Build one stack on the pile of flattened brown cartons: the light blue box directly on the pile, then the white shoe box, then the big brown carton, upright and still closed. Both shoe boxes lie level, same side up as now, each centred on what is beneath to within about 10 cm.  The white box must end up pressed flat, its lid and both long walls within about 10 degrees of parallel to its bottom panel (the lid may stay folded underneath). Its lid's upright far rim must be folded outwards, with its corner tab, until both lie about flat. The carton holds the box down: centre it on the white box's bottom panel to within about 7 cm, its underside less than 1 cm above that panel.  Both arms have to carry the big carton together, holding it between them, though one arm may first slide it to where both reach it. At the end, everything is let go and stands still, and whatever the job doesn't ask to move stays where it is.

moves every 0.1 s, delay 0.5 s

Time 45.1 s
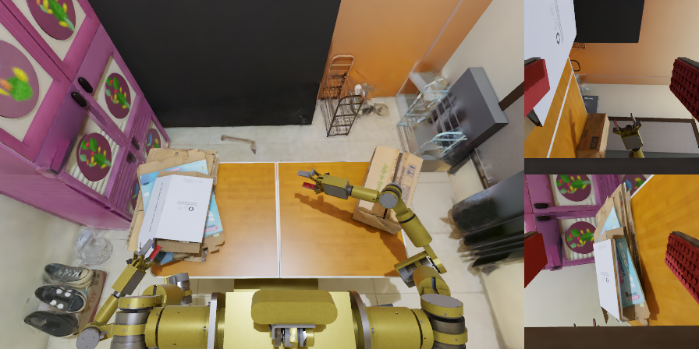C566 R539763369417536542532593483081e655766279 L395773304547505588503400504081e422788245

hold
R514506510499503499500e505498498
R556519534495511497500e518492492
R612529559491521494500e533483485
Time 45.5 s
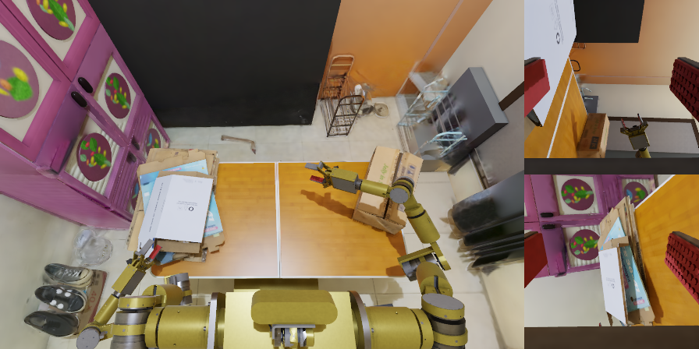C566 R544756372419537545533593482081e658761281 L395773304547505588503400504081e422788245

R663528569489529493500e544474478
R607514540494519496500e528483485
R624503531495521497500e529479482
R685490531493531499500e539467473
R628488518496522499500e527476481
R618476504499520500500e523475481
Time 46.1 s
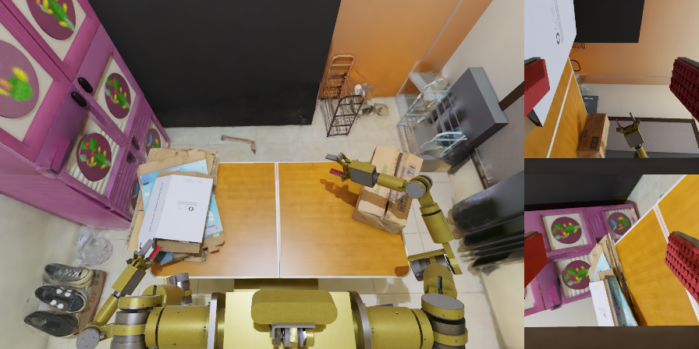C566 R577765388432546557532589466081e666757277 L395773304547505588503400504081e422788245

R648461495500525501500e527468475
R598470494501517500500e517478484
R567473491501512501500e511484489
R557477490501510501500e509485491
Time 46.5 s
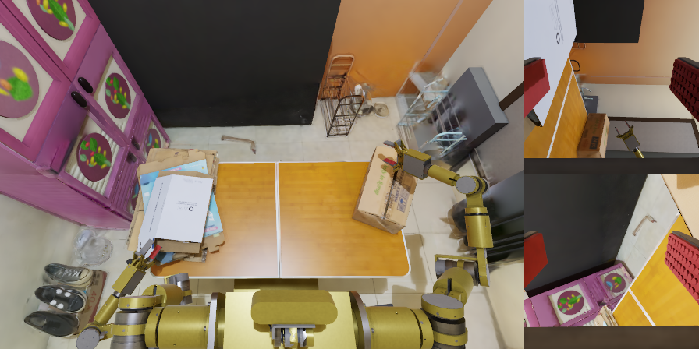C566 R642764403459554574518584449081e681745267 L395773304547505588503400504081e422788245

R532485495501505500500e505491495
R506497499
hold
hold
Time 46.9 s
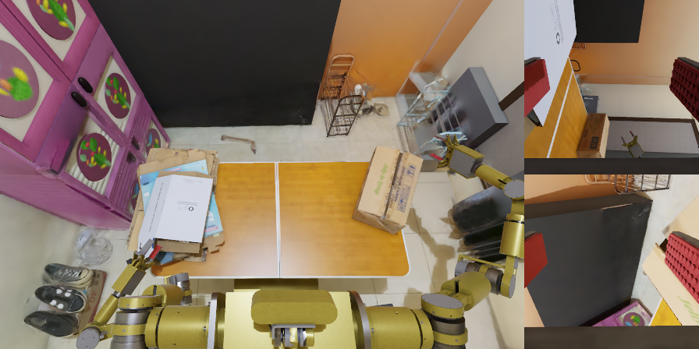C566 R682754400477554581504584446081e688737261 L395773304547505588503400504081e422788245

hold
R502538498496502505500e496512498
R503624486486507516500e486537493
R501603486488506513500e488530494
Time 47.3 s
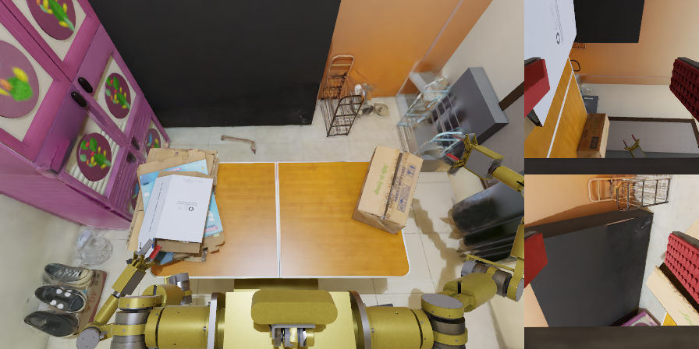C566 R694749398482553583500584446081e690735259 L395773304547505588503400504081e422788245

R498624469485508514500e485534489
R501627462485509514500e484534487
R496579471489504508500e490520492
R499514494
hold
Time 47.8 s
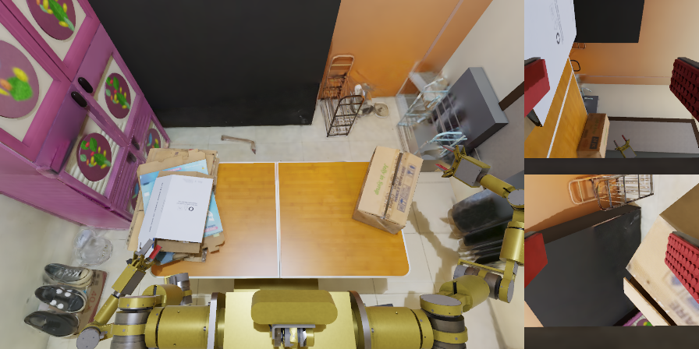C566 R694776396479559578487577438081e687742258 L395773304547505588503400504081e422788245

hold
hold
hold
R496500502 L503500505500502500500
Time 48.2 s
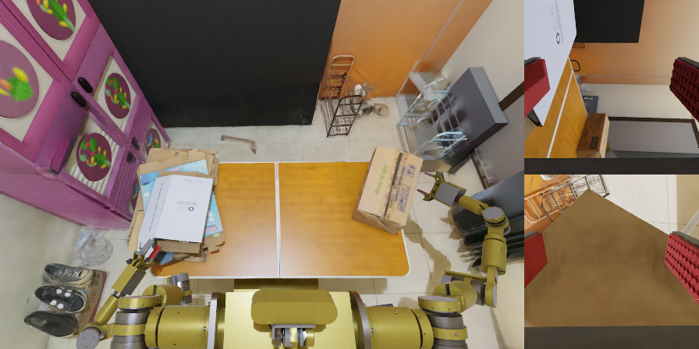C566 R693812385476568570471564428081e683752254 L395773304547505588503400504081e422788245

R493501505 L506499510500503500500
R492501506 L507498512500503500500
R491501505500499500500 L508498513499503500500
R491501505 L508498513499504500500
R491501505501499500500 L507498512500504501500
R491500505 L507499512500503501500
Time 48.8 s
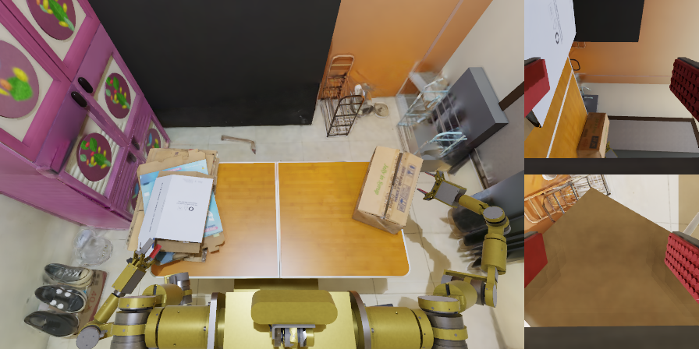C566 R693812385476568570471564429081e682752255 L395773306549505587503400504081e422788246

R493501505500499500500 L506499510500503500500
R491501504500497501500 L506498510
R488500504500495501500 L507498512500503500500
R486499505500495501500 L508499513500504500500
